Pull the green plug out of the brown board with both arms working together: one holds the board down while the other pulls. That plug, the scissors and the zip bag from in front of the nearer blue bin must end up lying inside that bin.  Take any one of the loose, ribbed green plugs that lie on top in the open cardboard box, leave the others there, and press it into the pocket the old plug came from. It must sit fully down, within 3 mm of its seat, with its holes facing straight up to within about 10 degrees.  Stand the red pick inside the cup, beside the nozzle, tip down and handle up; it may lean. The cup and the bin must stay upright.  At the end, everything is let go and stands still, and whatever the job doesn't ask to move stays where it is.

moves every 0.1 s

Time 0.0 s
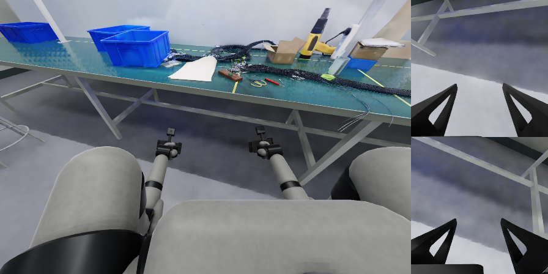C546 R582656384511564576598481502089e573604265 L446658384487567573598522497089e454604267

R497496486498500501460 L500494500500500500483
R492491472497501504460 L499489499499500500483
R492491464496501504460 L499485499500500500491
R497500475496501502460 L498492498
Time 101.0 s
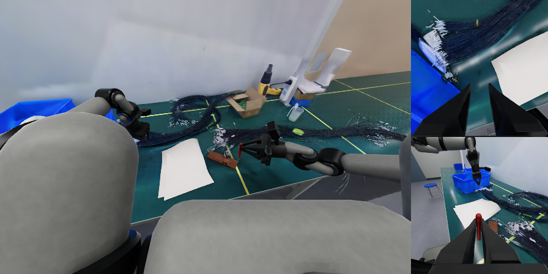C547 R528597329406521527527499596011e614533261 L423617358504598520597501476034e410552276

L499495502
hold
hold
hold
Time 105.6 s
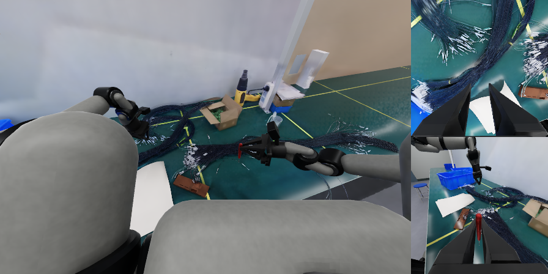C546 R533595329406521527527499596011e619531260 L428615359504598520597501476034e415550276

B515488495
B515488495
B515488495
B515488495
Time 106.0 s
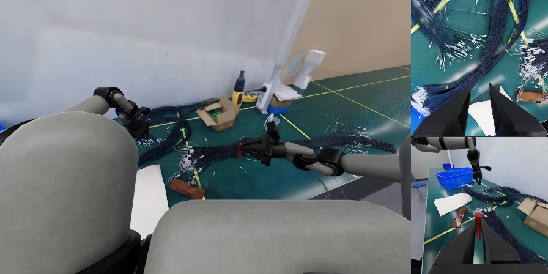C545 R532592332406521527527499596011e618528264 L427612362504598520597501476034e414547279

B515487496
B515487496
B515487496
B515488496
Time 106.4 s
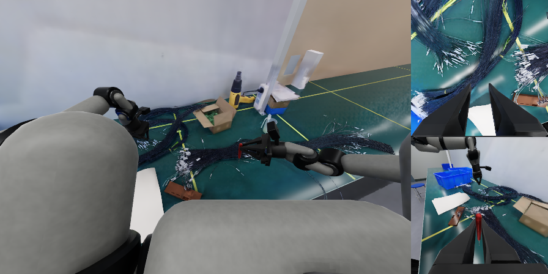C546 R535595327406521526526499596011e622531260 L430615357504598520597501477034e417549274

B515488495
B515488495
B515488495
B515488496
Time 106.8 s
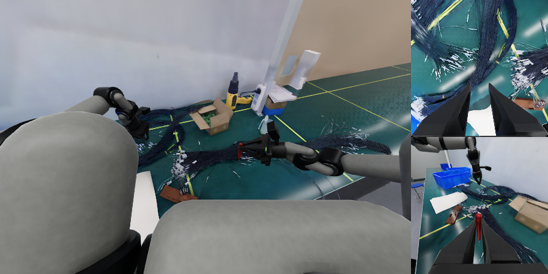C545 R528595329406521527527499596011e614532261 L424615359504598520597501476034e410550276

B515488496
B515487496
B515487496
B515487495
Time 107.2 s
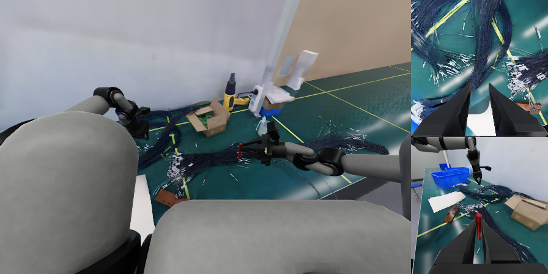C546 R533596328406521526526499597011e619532260 L428616357504598520597501477034e415551274

B515488495
B515488495
B515488496
B515488496
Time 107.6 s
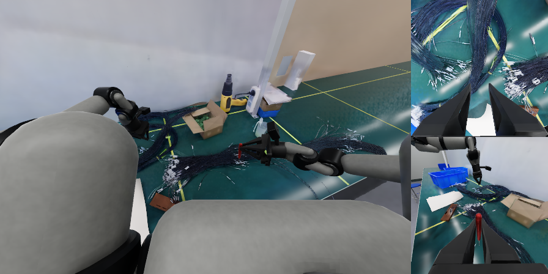C546 R532596323406521527528499596011e618532254 L428616354505598520597501475034e414550272

B515488496
B515488496
B515487495
B515487495
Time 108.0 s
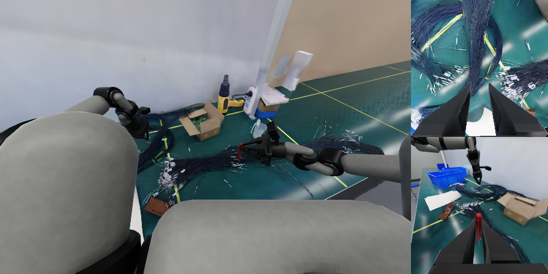C547 R535596325406521527527499596011e621533257 L430616355504598520597501476034e417551273

B515487495
B515488495
B515488496
B515488496
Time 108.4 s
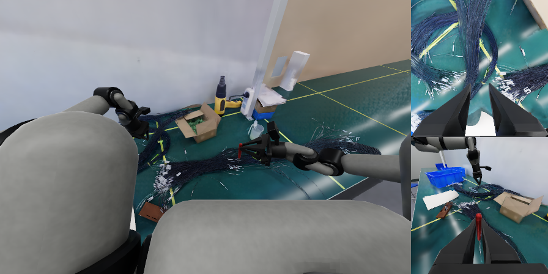C546 R531596329406521527528499596011e617532260 L427616359504598520597501476034e413551276

B515488496
B515488496
B515488495
B515487495
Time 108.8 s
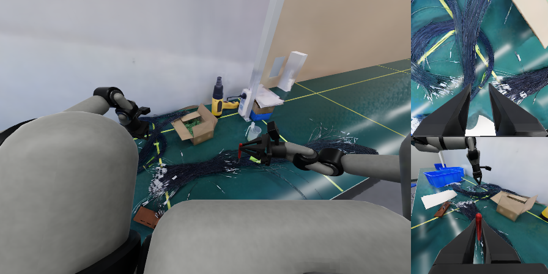C546 R531594328406521528528499596011e617531259 L427614359505598520597501475034e413549276

B515487496
B515487496
B515488496
B515488496
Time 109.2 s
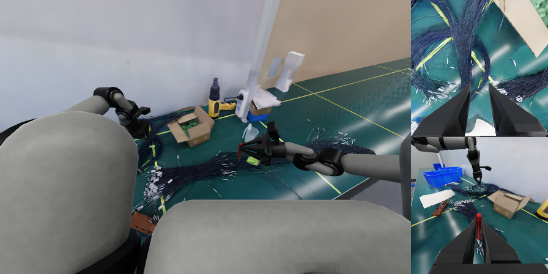C545 R534592333406521527527499596011e620529264 L429612363504598520597501476034e416547280

B515488495
B515488495
B515488495
B515488496
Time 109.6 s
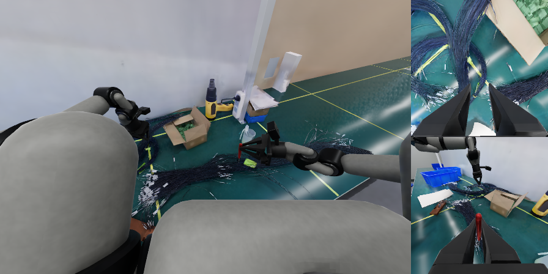C546 R533595325406521527528499596011e619532256 L429615356504598520597501476034e415550273

B515488496
B515488496
B515487496
B514487495
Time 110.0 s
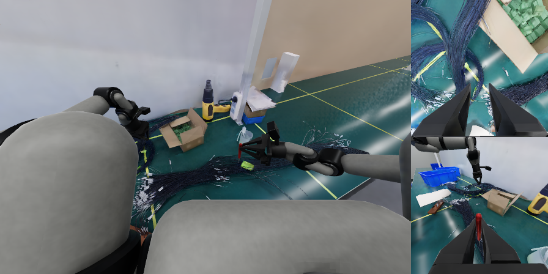C546 R531596327406521527527499596011e617532259 L427616357504598520597501476034e413551275

B514487495
B515488495
B515488496
B515488496
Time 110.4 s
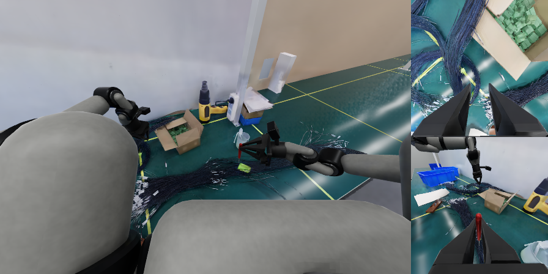C546 R534595328406521527528499596011e619532259 L429615359505598520597501475034e415550277

B515488496
B515488495
B515488495
B515488496
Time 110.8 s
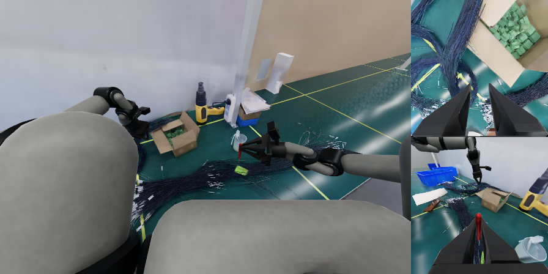C546 R531596327406521527528499596011e616532258 L426615358505598520597501475034e412550276

B515488496
B515488496
B515488496
B515488495
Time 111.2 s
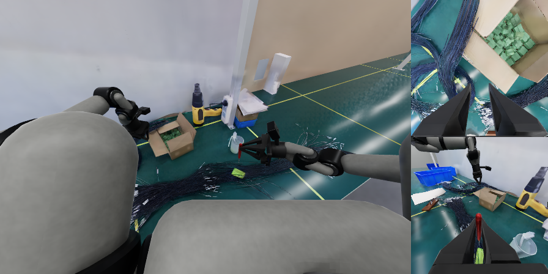C546 R535593328405521525525499597011e622530261 L429613356504598520598501478034e418548273

B515488495
B515487495
B515487496
B515487496
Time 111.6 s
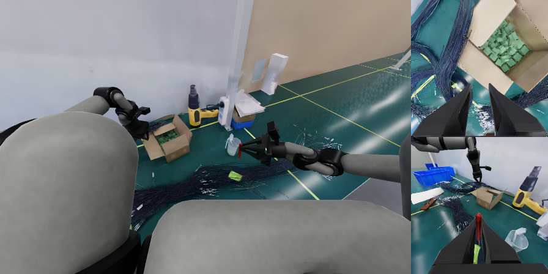C546 R533595333406521526527499596011e619531265 L428615363504598520597501477034e415549280

B515488495
B515488495
B515488495
B515488496
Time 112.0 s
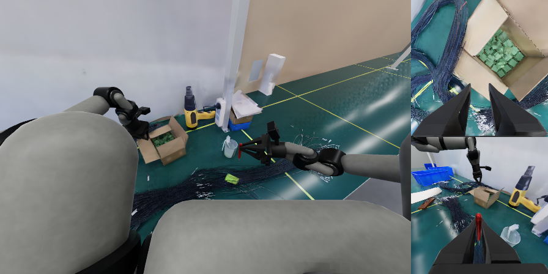C546 R533592328406521526527499596011e619529260 L428612358504598520597501477034e415547275

B515488496
B515488496
B515488496
B515488495
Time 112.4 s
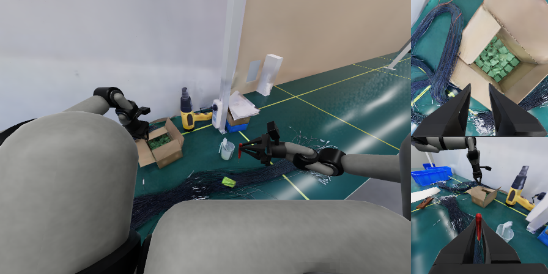C545 R530593327406521526526499596011e616529260 L425613357504598520597501477034e412548274

B515488495
B515488495
B515488496
B515488496
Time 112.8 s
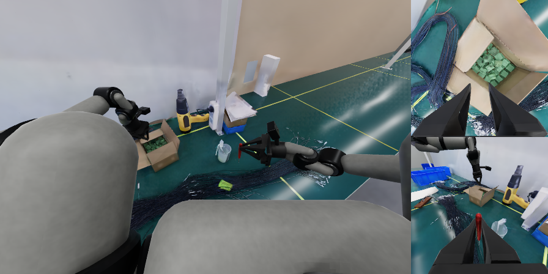C546 R531597325406521526526499597011e617533258 L426617354504598520597501477034e413552271

B515488496
B511491497
B507494498
hold
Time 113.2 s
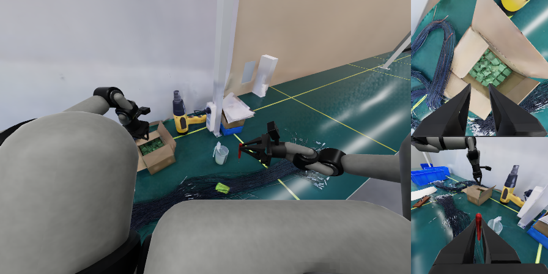C546 R533594327406521527527499596011e618531259 L428614357504598520597501476034e414549275

hold
hold
hold
R492499513 L502504498495497499500
R484497526 L504508496491494499500
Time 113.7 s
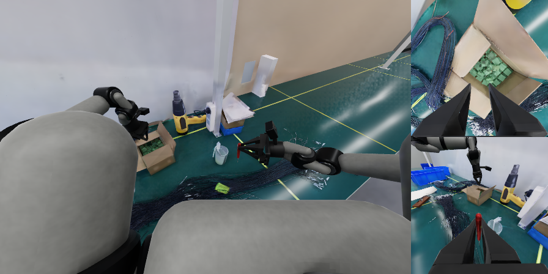C545 R527593331406521526527499596011e615530262 L424613359503599516598500480034e412547278

R486496521 L507506498494496499500
R487496520 L509505499494496499500e509490514
R486498527 L506508496490493500500e513468521
R484495528 L503502502493493501500
